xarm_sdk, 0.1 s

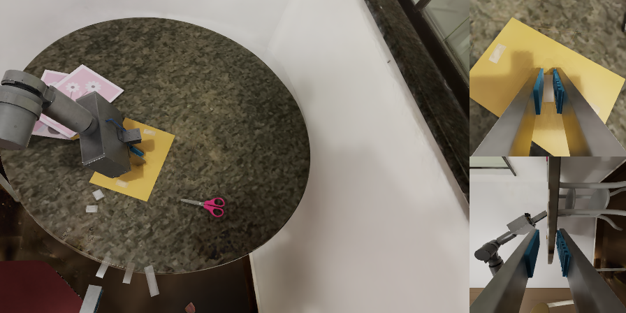R 314 -104 0, 84 54 -1, 0 -1 -100, 22. L 555 54 18, 45 -28 -85, -53 -85 0, 12. Camera 313 -204 666, 54 14 -83, 62 -74 28
right.set_servo_cartesian([314.4, -104.4, 0.3, -90.5, -0.4, -57.1])
right.set_gripper_position(252)
left.set_servo_cartesian([555.4, 54.4, 18.1, 179.8, -31.8, -31.8])
left.set_gripper_position(137)

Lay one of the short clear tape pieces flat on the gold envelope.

right.set_servo_cartesian([314.4, -104.4, 0.3, -90.6, -0.3, -57.1])
left.set_servo_cartesian([556.3, 54.2, 17.9, 179.9, -32.4, -32.1])
left.set_gripper_position(114)
